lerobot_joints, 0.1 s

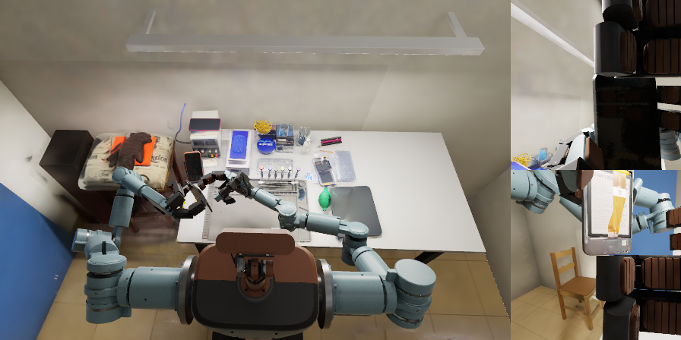R joints 148 -102 0 62 -22 -20 -14, 362 169 266, -77 63 -1, -53 -63 57, 99, tips -76 -56 119, -102 -166 116, -80 -183 111, -14 -81 61, 5 -92 53. L joints -122 -57 -78 76 -142 -118 -13, 338 227 327, 79 -62 2, -55 -69 47, 72, tips -70 69 110, -90 156 115, -65 166 113, -12 82 61, 8 92 53. Camera -177 -11 1271, 54 2 -84, 3 -100 -1
{"right_j1.pos": 148.0, "right_j2.pos": -102.0, "right_j3.pos": 0.4, "right_j4.pos": 62.2, "right_j5.pos": -22.1, "right_j6.pos": -20.5, "right_j7.pos": -14.0, "right_grip.pos": 68, "right_thumb_x.pos": -75.7, "right_thumb_y.pos": -56.0, "right_thumb_z.pos": 119.1, "right_index_x.pos": -102.0, "right_index_y.pos": -166.2, "right_index_z.pos": 115.7, "right_middle_x.pos": -80.2, "right_middle_y.pos": -182.9, "right_middle_z.pos": 110.9, "right_ring_x.pos": -14.1, "right_ring_y.pos": -81.5, "right_ring_z.pos": 61.4, "right_little_x.pos": 5.4, "right_little_y.pos": -91.8, "right_little_z.pos": 52.7, "left_j1.pos": -122.1, "left_j2.pos": -56.7, "left_j3.pos": -77.7, "left_j4.pos": 76.3, "left_j5.pos": -141.7, "left_j6.pos": -118.0, "left_j7.pos": -12.9, "left_grip.pos": 49, "left_thumb_x.pos": -70.5, "left_thumb_y.pos": 69.0, "left_thumb_z.pos": 110.3, "left_index_x.pos": -89.9, "left_index_y.pos": 156.2, "left_index_z.pos": 115.2, "left_middle_x.pos": -65.2, "left_middle_y.pos": 165.9, "left_middle_z.pos": 113.0, "left_ring_x.pos": -12.0, "left_ring_y.pos": 82.3, "left_ring_z.pos": 61.3, "left_little_x.pos": 8.3, "left_little_y.pos": 91.7, "left_little_z.pos": 53.1}

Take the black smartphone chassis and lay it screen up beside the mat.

{"right_j1.pos": 147.8, "right_j2.pos": -101.8, "right_j3.pos": 1.5, "right_j4.pos": 63.4, "right_j5.pos": -19.9, "right_j6.pos": -21.5, "right_j7.pos": -12.6, "right_grip.pos": 71, "right_thumb_x.pos": -75.3, "right_thumb_y.pos": -56.3, "right_thumb_z.pos": 118.9, "right_index_x.pos": -101.8, "right_index_y.pos": -166.0, "right_index_z.pos": 115.8, "right_middle_x.pos": -80.0, "right_middle_y.pos": -182.7, "right_middle_z.pos": 111.0, "right_ring_x.pos": -14.1, "right_ring_y.pos": -81.5, "right_ring_z.pos": 61.6, "right_little_x.pos": 5.4, "right_little_y.pos": -91.8, "right_little_z.pos": 52.8, "left_j1.pos": -122.1, "left_j2.pos": -56.7, "left_j3.pos": -77.7, "left_j4.pos": 76.3, "left_j5.pos": -141.7, "left_j6.pos": -118.0, "left_j7.pos": -13.0, "left_grip.pos": 40, "left_thumb_x.pos": -70.5, "left_thumb_y.pos": 69.0, "left_thumb_z.pos": 110.3, "left_index_x.pos": -90.0, "left_index_y.pos": 156.5, "left_index_z.pos": 115.2, "left_middle_x.pos": -65.2, "left_middle_y.pos": 165.8, "left_middle_z.pos": 113.0, "left_ring_x.pos": -12.0, "left_ring_y.pos": 82.1, "left_ring_z.pos": 61.0, "left_little_x.pos": 8.3, "left_little_y.pos": 91.7, "left_little_z.pos": 52.9}
